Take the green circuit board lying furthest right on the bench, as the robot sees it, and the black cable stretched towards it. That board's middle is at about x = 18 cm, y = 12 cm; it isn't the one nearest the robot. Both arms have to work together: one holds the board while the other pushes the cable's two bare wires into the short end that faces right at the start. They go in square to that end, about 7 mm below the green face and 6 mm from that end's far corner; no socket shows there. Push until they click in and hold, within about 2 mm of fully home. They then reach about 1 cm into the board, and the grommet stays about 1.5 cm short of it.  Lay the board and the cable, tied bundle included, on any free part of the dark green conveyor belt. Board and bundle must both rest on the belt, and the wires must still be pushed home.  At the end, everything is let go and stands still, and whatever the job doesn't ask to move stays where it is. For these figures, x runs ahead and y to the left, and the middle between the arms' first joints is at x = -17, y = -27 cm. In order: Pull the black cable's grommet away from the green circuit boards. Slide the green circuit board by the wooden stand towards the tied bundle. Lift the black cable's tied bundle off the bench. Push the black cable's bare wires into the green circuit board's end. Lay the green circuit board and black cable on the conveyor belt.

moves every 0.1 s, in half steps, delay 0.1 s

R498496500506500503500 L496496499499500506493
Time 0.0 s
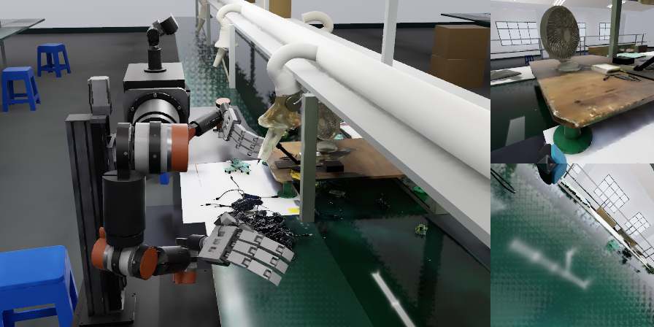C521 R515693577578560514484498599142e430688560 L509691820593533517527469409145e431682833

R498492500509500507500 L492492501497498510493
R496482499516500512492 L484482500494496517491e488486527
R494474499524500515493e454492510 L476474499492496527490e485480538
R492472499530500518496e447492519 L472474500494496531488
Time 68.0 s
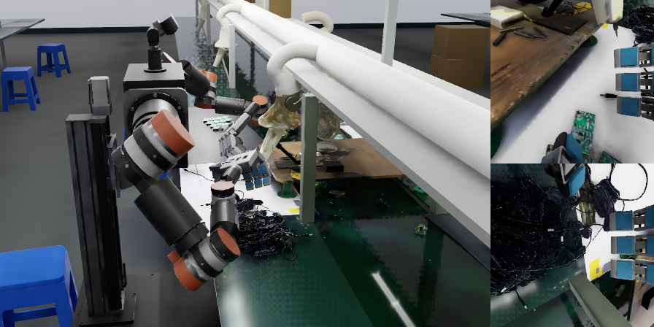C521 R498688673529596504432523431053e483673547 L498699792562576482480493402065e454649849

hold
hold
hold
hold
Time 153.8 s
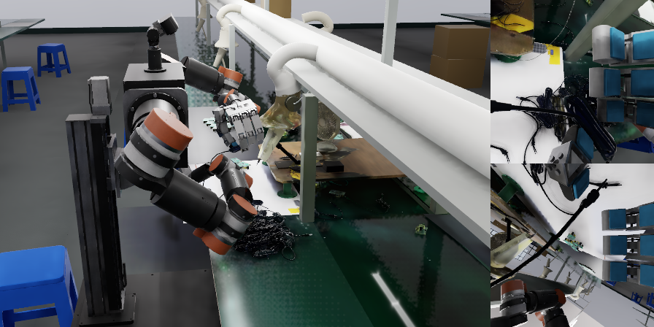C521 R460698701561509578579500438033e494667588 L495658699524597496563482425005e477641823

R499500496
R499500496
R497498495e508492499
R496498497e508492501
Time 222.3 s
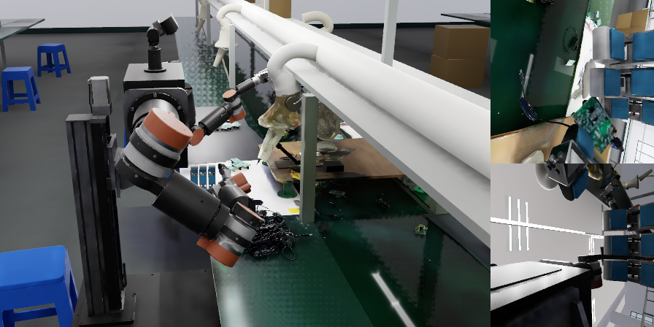C521 R473675699502413549567465434035e498666571 L553643864553585500556465575009e441682825

L506500497e512500486
L506498499
L504500499
L504500499500498500500
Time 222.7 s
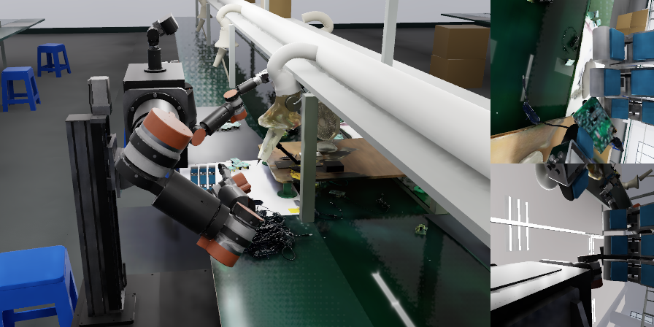C521 R473675699502413549567465434035e498666571 L554643864553585501556465575009e443682823

L504500499
L505500497
L505500497
L504498499
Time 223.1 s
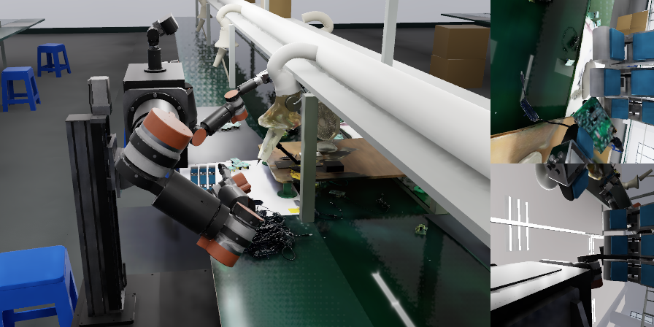C521 R473675699502413549567465434035e498666571 L555643863553585501555465576009e444682822

L506498499500498500500
L506500499
L505500497
L505500497
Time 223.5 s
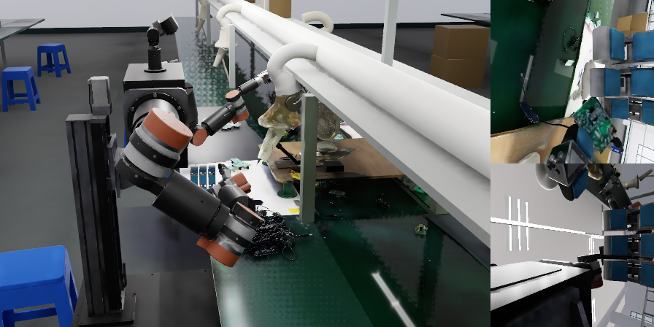C521 R473675699502413549567465434035e498666571 L556643863552585502555465576009e445682822

hold
hold
hold
hold
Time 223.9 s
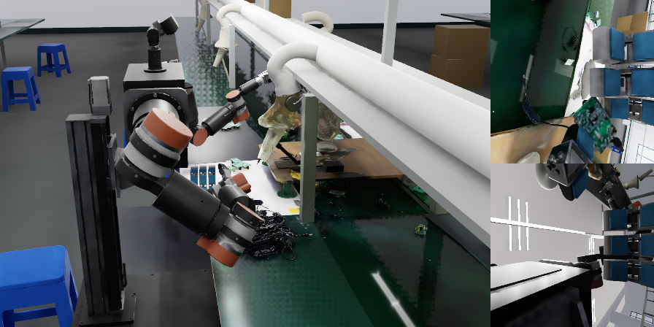C521 R473675699502413549567465434036e498666571 L557643863552585502555465576009e445682821

hold
hold
hold
hold
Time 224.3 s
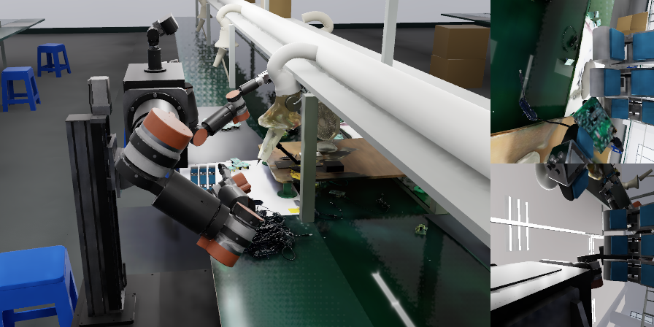C521 R473675699502413549567465434036e498666571 L557643863552585502555465576009e445682821

hold
hold
hold
hold
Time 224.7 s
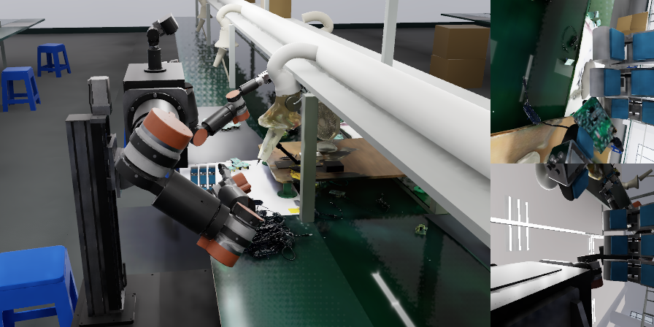C521 R473675699502413549567465434036e498666571 L557643863552585502555465576009e445682821

hold
hold
hold
hold
